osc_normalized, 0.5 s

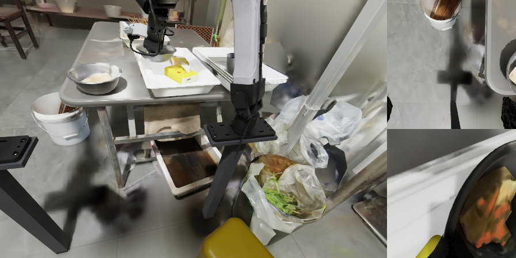R 408 -92 91, 49 7 -87, 85 -24 46, 3. L 271 358 312, 45 0 -90, 2 -100 1, 94. Camera -334 -31 342, 71 -28 -64, -26 -96 13

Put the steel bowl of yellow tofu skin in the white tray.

[-0.002, 0.001, -0.005, 0.003, -0.002, -0.001, 0.99, 0.000, 0.000, 0.000, 0.000, 0.000, 0.000, -1.00]
